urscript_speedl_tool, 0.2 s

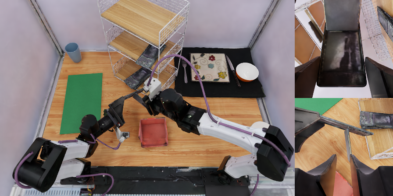R -22 754 429, -67 37 64, 68 -4 73, 23. L -134 806 450, 74 9 67, -32 92 22, 75. Camera 971, -2 86 51, 100 2 0

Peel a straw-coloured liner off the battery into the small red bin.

speedl(in_tool([-0.011, 0.001, 0.033, 0.00, -0.01, 0.00]), a=5) # right
rq_move(188) # right
speedl(in_tool([0.003, 0.003, 0.001, -0.02, 0.00, -0.01]), a=5) # left
rq_move(154) # left
